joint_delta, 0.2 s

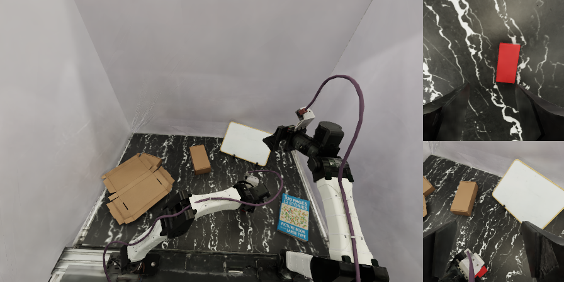R joints -5 75 89 -29 -33 0, 381 -244 409, 85 47 -23, 45 -88 -14, 89. L joints -66 136 118 -51 -26 -43, 256 -154 61, 53 -12 -84, -31 -95 -5, 57. Camera -104 6 887, 68 0 -73, 3 -100 3

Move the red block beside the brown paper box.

L507520505554526545501
